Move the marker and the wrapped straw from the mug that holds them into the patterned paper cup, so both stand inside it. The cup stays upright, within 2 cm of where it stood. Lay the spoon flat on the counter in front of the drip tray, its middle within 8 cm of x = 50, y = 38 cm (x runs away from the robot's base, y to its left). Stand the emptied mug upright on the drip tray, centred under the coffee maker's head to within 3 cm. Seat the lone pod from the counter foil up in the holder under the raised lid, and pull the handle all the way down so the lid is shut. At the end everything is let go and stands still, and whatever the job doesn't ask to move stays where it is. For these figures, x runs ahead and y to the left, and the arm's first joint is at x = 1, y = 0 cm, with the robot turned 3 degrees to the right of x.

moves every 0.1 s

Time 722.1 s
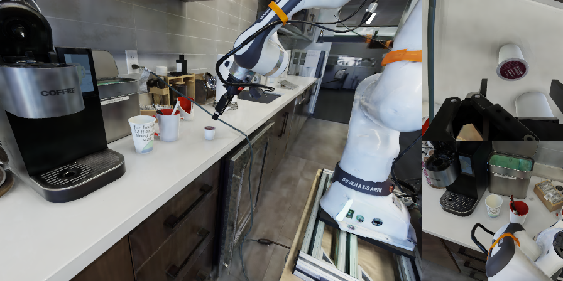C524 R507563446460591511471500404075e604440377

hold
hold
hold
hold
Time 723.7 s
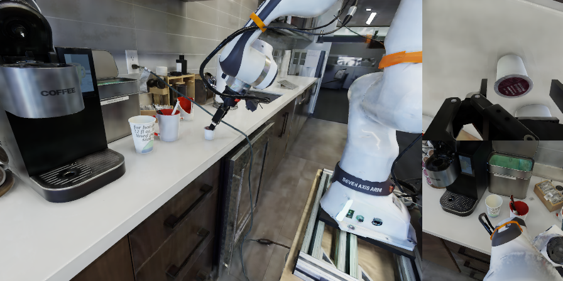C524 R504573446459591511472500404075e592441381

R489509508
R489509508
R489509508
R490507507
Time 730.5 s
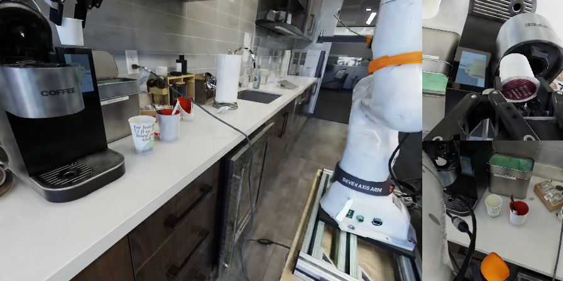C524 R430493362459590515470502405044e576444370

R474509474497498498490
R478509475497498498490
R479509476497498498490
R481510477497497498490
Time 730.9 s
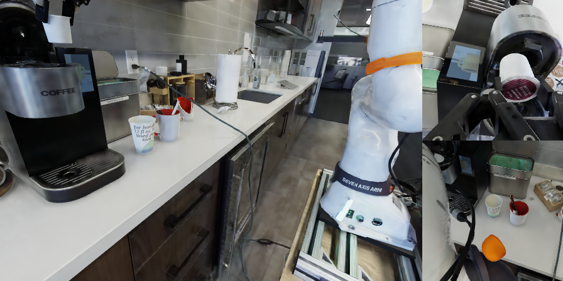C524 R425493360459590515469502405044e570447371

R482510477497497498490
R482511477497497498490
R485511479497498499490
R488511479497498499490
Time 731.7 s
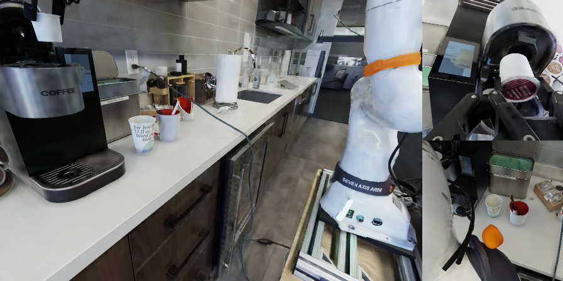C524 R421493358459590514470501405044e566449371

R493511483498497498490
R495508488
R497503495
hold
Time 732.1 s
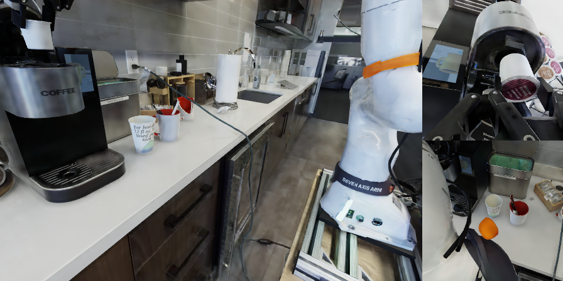C524 R420496354460591512472500404044e563450371

R501498502
R502498502
R503499501
R503500501
R503500501
R503500500
R503500500
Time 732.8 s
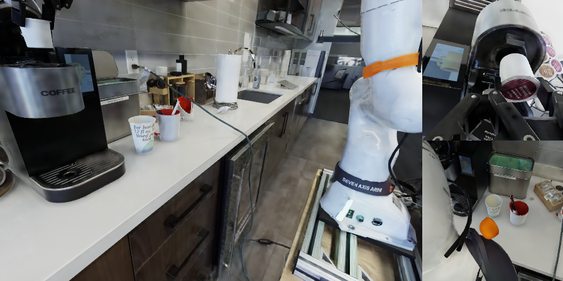C524 R419495354460591512471500404044e563451371

R503500500
R503500500
R495506504
R486513509
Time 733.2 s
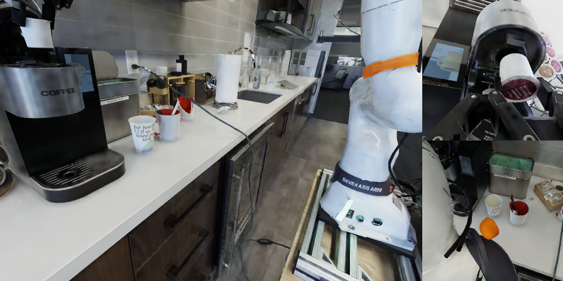C524 R419495355460591512472500404044e563451371

R486521508
R486527506
R487521501
R488520499
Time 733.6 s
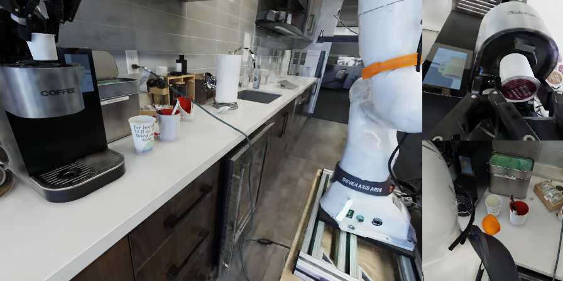C524 R418501357462592512471501404044e561452372

R490517498500500503490
R491517498500500503490
R492513499500500503490
R493513499
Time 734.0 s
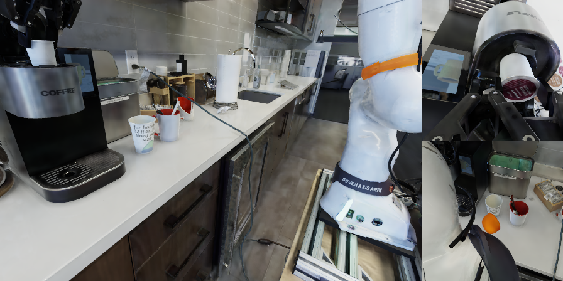C524 R417504357461592511472500404044e561452372

R494516499
R495519500
R496522500
R496525500
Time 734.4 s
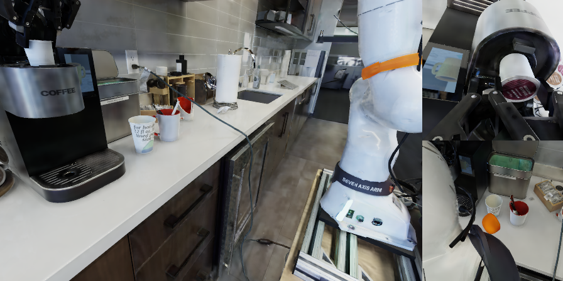C524 R416504357460591511472500404044e561452372

R497525500
R498525500500501500519
R498524500500501500519
R498524500500501500519
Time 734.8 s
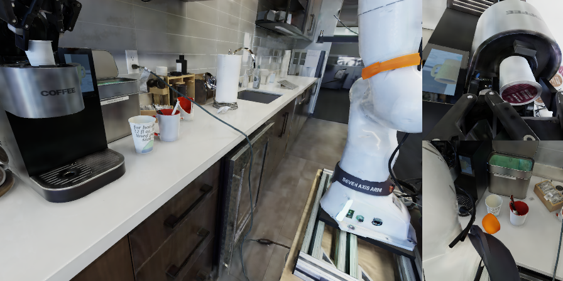C524 R417506357461591511473500404055e561452372

R497520500500501501513
R494510499
R495504500
R496500501
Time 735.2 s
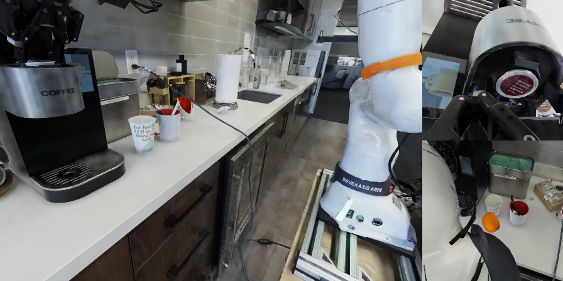C524 R416510356460591511473499404063e561452372

R497498502
R498498502
R499499501
hold
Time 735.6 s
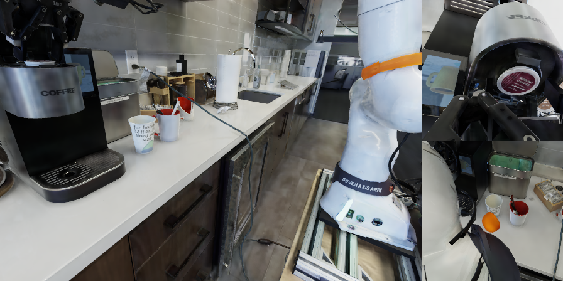C524 R416510357459591512472499404063e561452372

hold
hold
hold
hold
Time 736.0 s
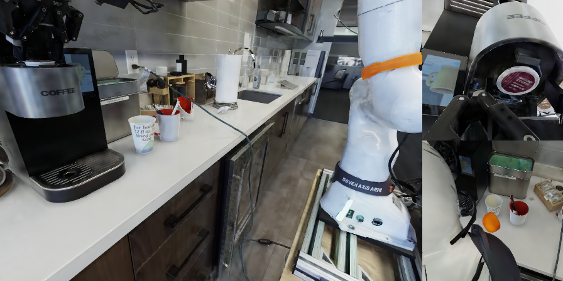C524 R416510357459591511472499404063e561452372

hold
hold
R506480500499500502494
R513460500498499504494
R520454508494498510478
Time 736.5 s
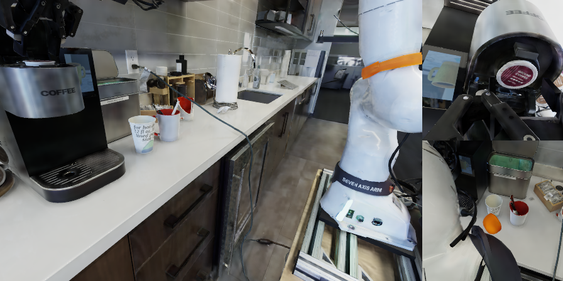C524 R416505357456589511472497404056e563451372

R526455514491497516483
R531467523490496519469
R536478529490495520479
R535485531489495520470
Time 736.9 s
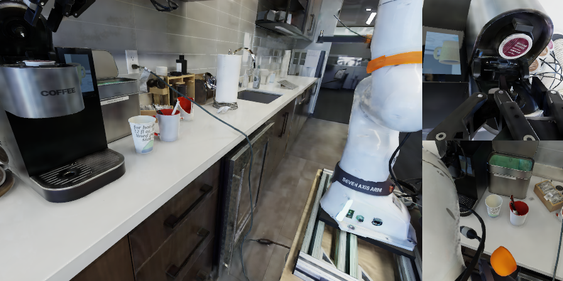C524 R418494360441581500476482405034e575445372

R533486533488496520476
R524485535487496519476
R516483536486496517485
R503483535484496515492
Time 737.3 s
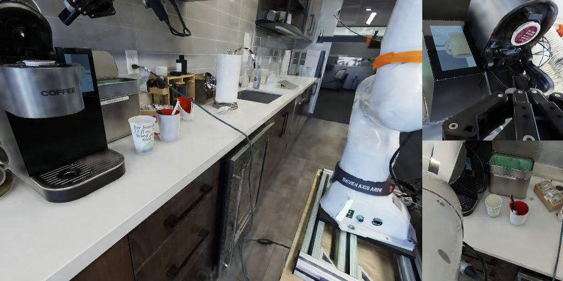C524 R423491371426566483485461409000e586441370

R492482532481495513500
R480483529480493512500
R470482526478492511500
R459481524481491510500
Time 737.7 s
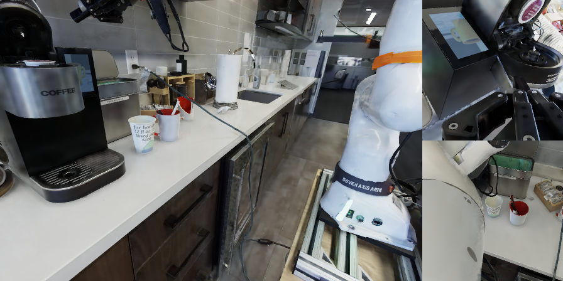C524 R421488382421553470492442419000e583442373

R452482524484492509500
R449483524486492509500
R447485522490494508500
R445486521494495506500
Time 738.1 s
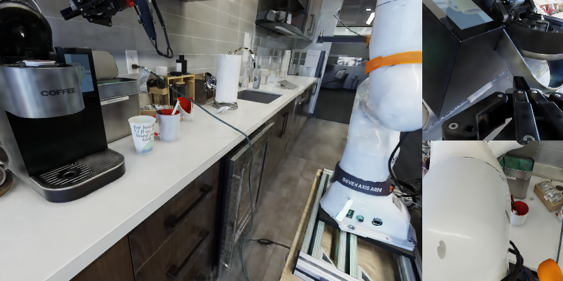C524 R411487389420546461497432427000e574446379

R445486519497495505500
R446487506498496504500
R450489497498496503500
R456491490499497502500
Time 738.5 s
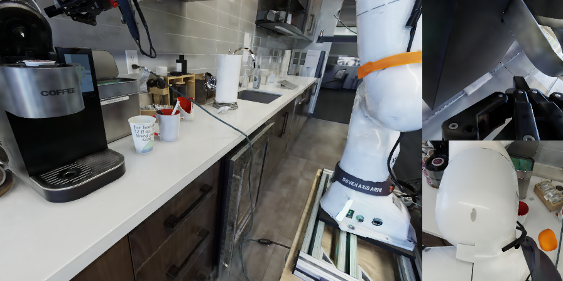C524 R397486393419542459500430428000e561453384

R466492487499497502500
R473492485499497502500
R478492486
R481492487
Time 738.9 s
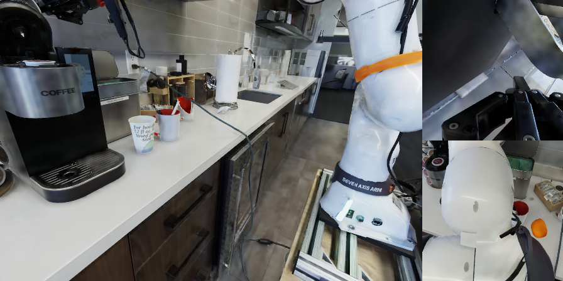C524 R391485390420541457502430429000e556457385

R484493487
R485493488
R486494489
R486494489
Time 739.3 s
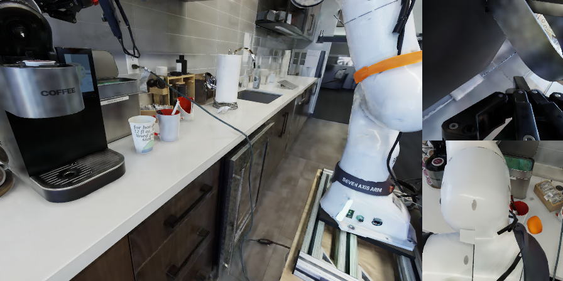C524 R388485387420541456502429429000e553459384

R486495489
R488495492
R490495494
R491495497
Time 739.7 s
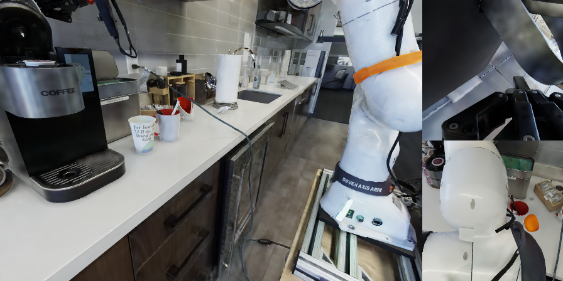C524 R387485385420541456503429429000e552460384

R492495497
R493495497
R493495497
R494496497
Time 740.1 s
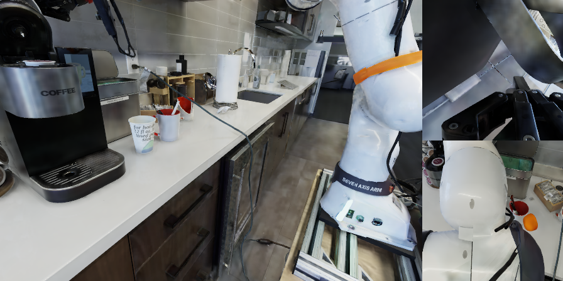C524 R386484385420541456503430429000e551460384

R496497498
R498499500
hold
hold
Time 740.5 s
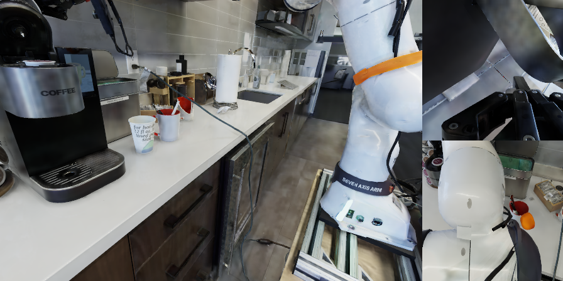C524 R385484385420540456503430429000e550461383

hold
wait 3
R512495492503500500500
R523490484506500500500
R535485476511500500500
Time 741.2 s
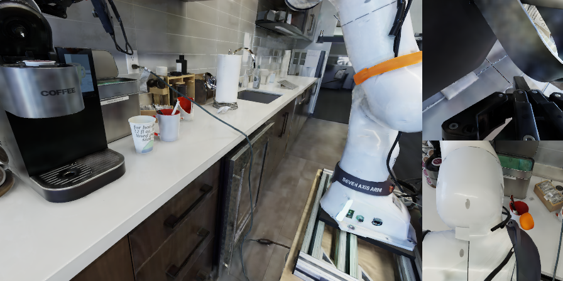C524 R385482383419541457504432427000e552460382

R545484471515500500500
R546488474515500499500
R551495472515500498500
R555503471516499497500
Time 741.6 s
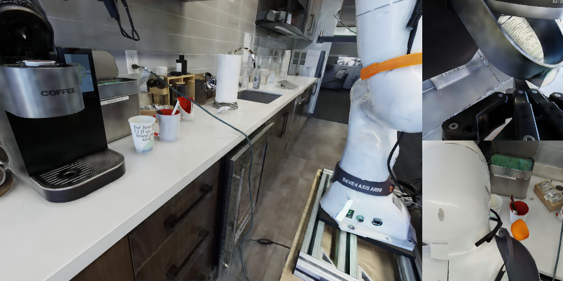C524 R393476376418545464505443418000e561453377

R551508475514499496500
R554513473515499496500
R556518472515499495500
R551520476514499496500
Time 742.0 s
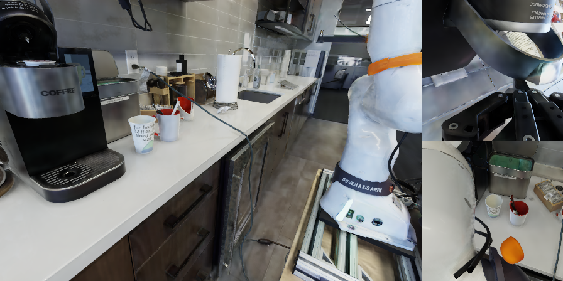C524 R403475369419550471504456411000e570447373

R552524474514498495500
R553527473515498495500
R548526476513498495500
R548529475513498495500
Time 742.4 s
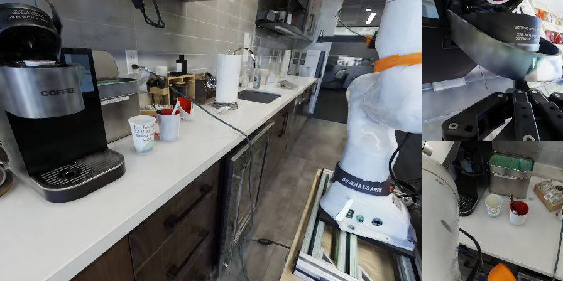C524 R413480362421556477505468405000e579443371

R547532474514498495500
R543530478512498496500
R540532478512498496500
R537532481511498496500
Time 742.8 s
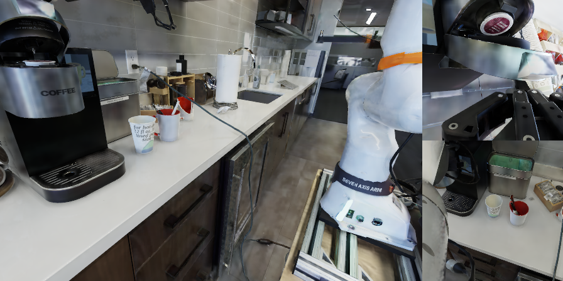C524 R421487355423561482506479402000e585441369

R533531484511498496500
R529527487509498497500
R525524491507498497500
R521521495506499498500
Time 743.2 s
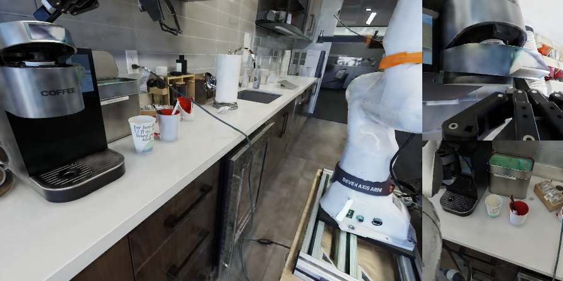C524 R425493351425564486507486401000e587441368

R518519497505499498500
R517517498505499498500
R516516499504499498500
R515515499504500498500
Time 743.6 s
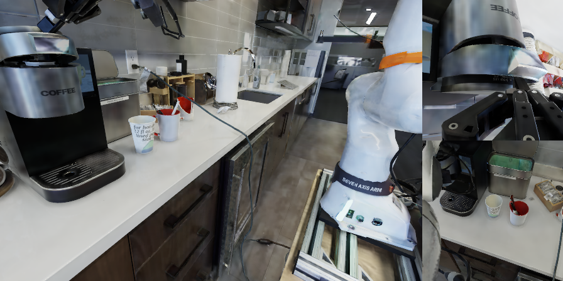C524 R427497350426566487508490401000e588441368

R515515499504500498500
R514514499503500498500
R513511500
R512508501
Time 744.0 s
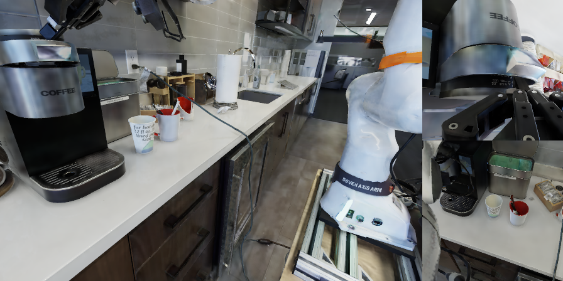C524 R428500349426567488508492401000e588441368

R512507502
R511506502
R511505502
R509503502
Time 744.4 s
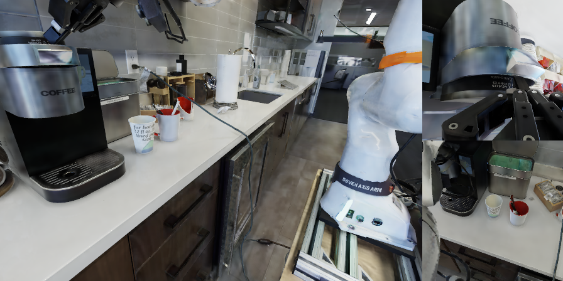C524 R429501349427567489508492401000e588441367

R506502502
R503502502
R501502501
R499502501
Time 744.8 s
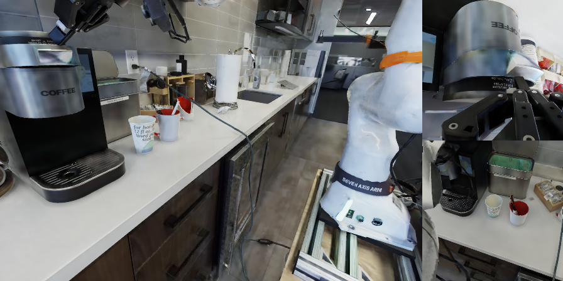C524 R431501349426567489508493401000e590440367

R499502500
R499502500
R499502500
R499502500
R499502500
R499502500
R499502500
R499502500
R513489503
R528475505
R541476512
R550477516
R555483519501498502500
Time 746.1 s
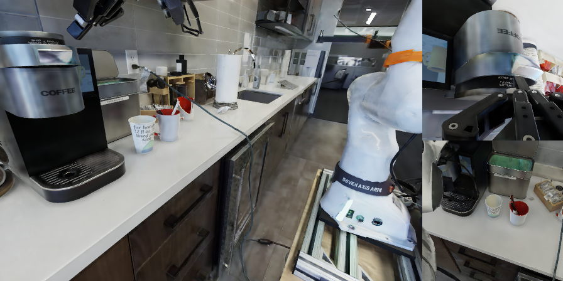C524 R439498354428569490507493400000e599439367

R544488513500498503500
R536496518500495502514
R528502524500493502510
R525506532501491502508
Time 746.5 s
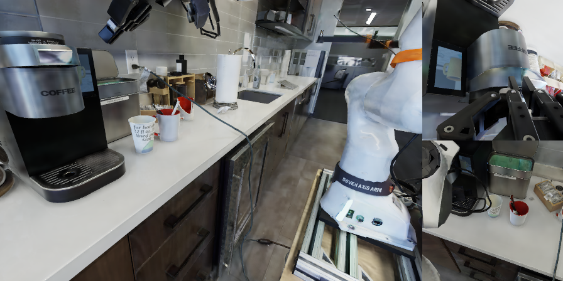C524 R449499361429569489509494401011e609439368

R518502525501493502500
R513503525501492502500
R508503526500490502500
R506506531500489502500
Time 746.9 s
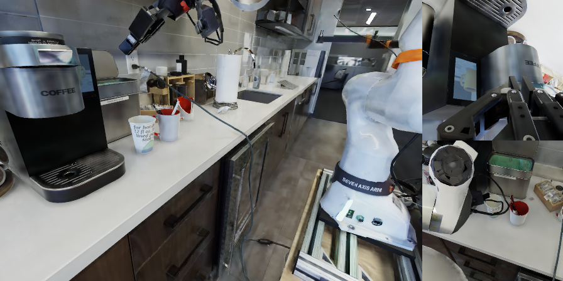C524 R453504371431571486515495401011e611439372

R503503526500491502500
R501504527501491502511
R499506527501490502511
R498508532501489502508
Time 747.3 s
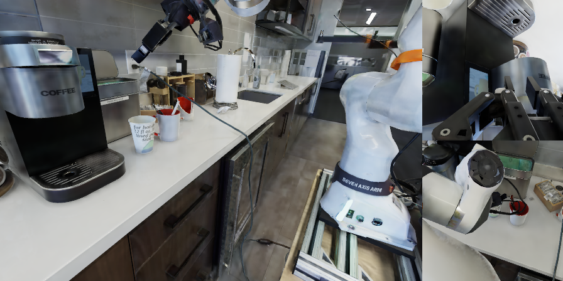C524 R455508380433572482521496402022e611440375

R495505526500491503500
R493504529501491503500
R491504531501490503500
R490506536501489503500
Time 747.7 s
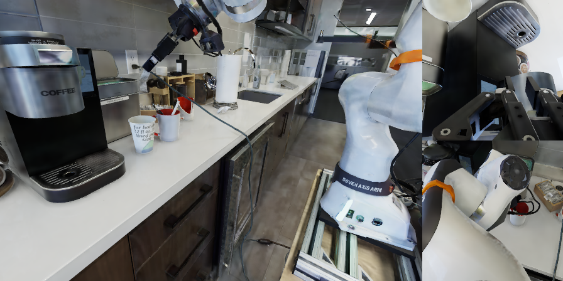C524 R457514390436573477529496404021e609440378

R488502530501492503500
R487503532502492503511
R486504533502491503511
R487507538502490503509
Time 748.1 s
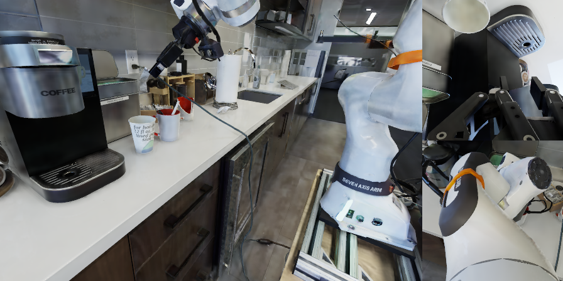C524 R459520401439574472538495407032e604440380

R486504533502492503500
R486504535503492503500
R485505536503491503500
R485508541503490503500
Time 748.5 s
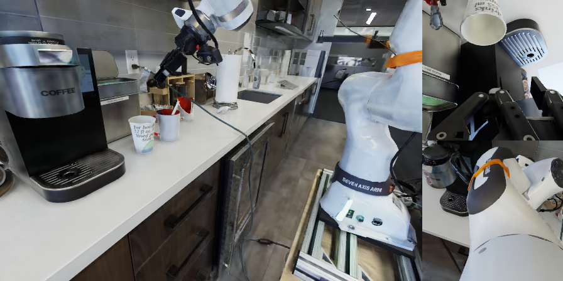C524 R459524409442575468544495410032e599440381

R485505536503492503500
R485506539503492503511
R485507541504492503511
R486509545504491503509
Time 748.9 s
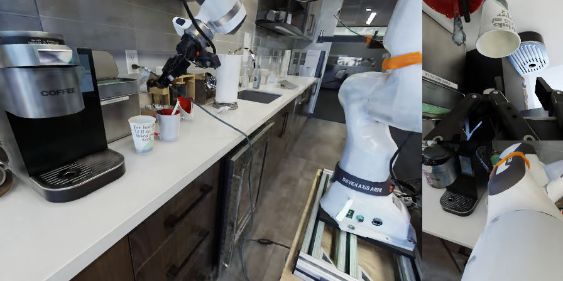C524 R460529420446576463551495414044e589442382

R485506540504492503500
R485505537504493503500
R483503532504494504500
R483502528503494504500
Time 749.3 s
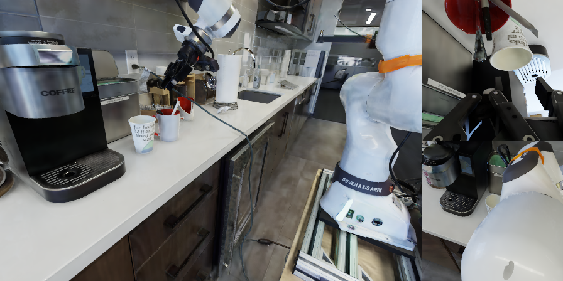C524 R460533429449577461556495417044e581443382

R484500526503495504500
R485498524503495504500
R485496521503496504500
R485495518503496504500
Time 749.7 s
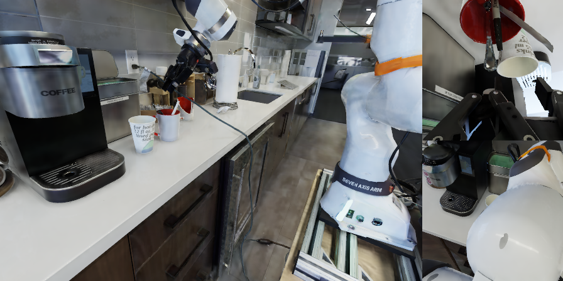C524 R460536434451577460559495420044e575446383

R485495516503496504500
R486495516503497505500
R486495516503497505500
R486493514503497505500
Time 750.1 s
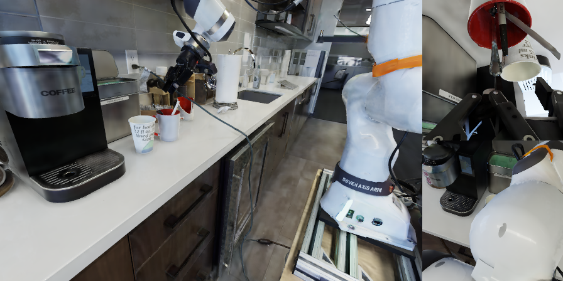C524 R460538437453578459561495421044e572447384

R486492511503498505500
R486490509502498505500
R486490507502498505500
R486489507502498505500
